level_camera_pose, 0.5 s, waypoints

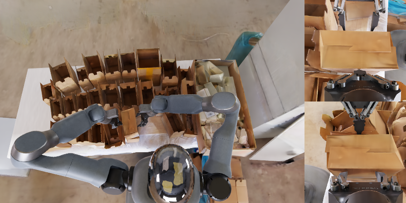R -100 1196 362, -48 87 -8, -18 -1 98, 67. L -203 1192 339, 32 94 6, 18 0 -98, 0. Camera 1440, 0 92 39, 100 0 0
R475799341452587492482499598067 L449798335532594506518500402000

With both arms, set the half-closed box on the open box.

R474803339451587491481499598066 L450803335534594506519500402000
